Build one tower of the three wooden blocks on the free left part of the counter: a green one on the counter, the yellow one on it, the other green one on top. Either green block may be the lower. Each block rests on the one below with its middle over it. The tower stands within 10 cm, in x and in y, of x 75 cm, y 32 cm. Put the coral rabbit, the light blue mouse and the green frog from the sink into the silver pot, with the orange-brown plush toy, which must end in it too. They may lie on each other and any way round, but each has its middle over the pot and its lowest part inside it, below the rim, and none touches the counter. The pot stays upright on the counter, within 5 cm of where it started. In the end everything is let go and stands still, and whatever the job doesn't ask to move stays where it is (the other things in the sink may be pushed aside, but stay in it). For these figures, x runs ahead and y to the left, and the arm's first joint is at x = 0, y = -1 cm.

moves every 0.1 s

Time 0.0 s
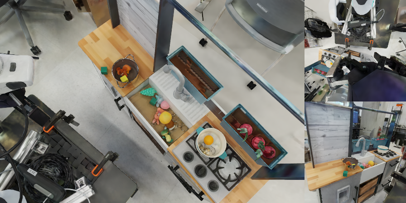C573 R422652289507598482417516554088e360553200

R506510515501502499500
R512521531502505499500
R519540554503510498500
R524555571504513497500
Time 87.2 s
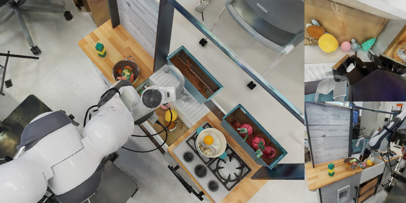C573 R505773347508593536422484560046e448635261

R505531501
R505523501
R507518502
R507517502
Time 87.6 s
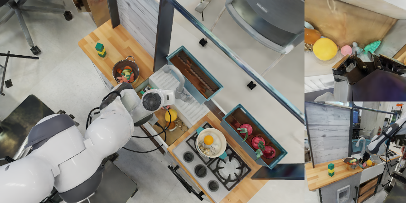C573 R505781347509593536423484561046e447644261

R506518502
R506516498
R506513495
R507513494
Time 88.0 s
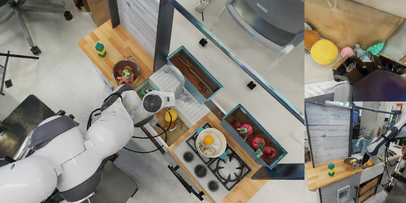C573 R506785347509593536423484561046e446648261

R508513494
R506512494
R504511495
R502508496
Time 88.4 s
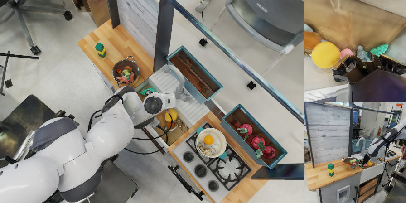C573 R507788345509593535423485561046e445651261

R502505498
R502502499e499503501
R502501499e499501501
hold
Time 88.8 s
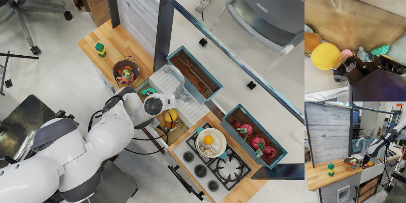C573 R508788345509593535422485561046e445652261

hold
hold
hold
hold
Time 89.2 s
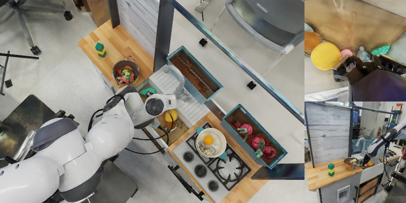C573 R508788345509593536422484560046e445652261

hold
hold
hold
hold
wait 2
